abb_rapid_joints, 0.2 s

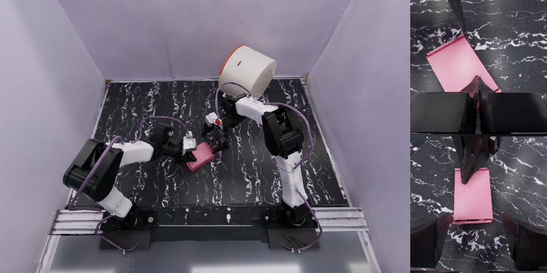R joints 26 131 98 -66 -68 -101, 308 3 68, -46 80 -38, 86 51 3, 92. L joints -24 94 38 3 54 44, 241 64 44, 0 -88 -47, -100 -1 3, 0. Camera -127 16 856, 51 0 -86, -1 -100 0
T_ROB_R: MoveAbsJ [26.2,131.1,97.7,-65.8,-68.0,-101.0], vmax, fine, tool0;
T_ROB_R: g_MoveTo 91.8;
T_ROB_L: MoveAbsJ [-24.4,94.0,37.8,3.2,53.6,44.4], vmax, fine, tool0;
T_ROB_L: g_MoveTo 0.0;

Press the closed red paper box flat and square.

T_ROB_R: MoveAbsJ [27.0,132.5,96.5,-65.4,-67.9,-101.4], vmax, fine, tool0;
T_ROB_L: MoveAbsJ [-24.9,94.2,38.0,3.6,52.9,44.2], vmax, fine, tool0;
